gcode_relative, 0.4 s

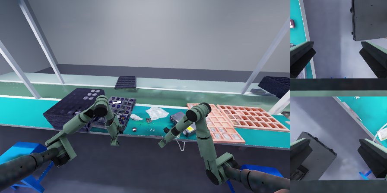R 467 -143 168, 23 19 -96, 60 -80 -1, 75. L 498 164 152, -2 -13 -99, -99 12 0, 75. Base. Camera 101 4 780, 82 -2 -57, -2 -100 1

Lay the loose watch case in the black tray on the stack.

M100 (base) 19.2 -1.6 0.2
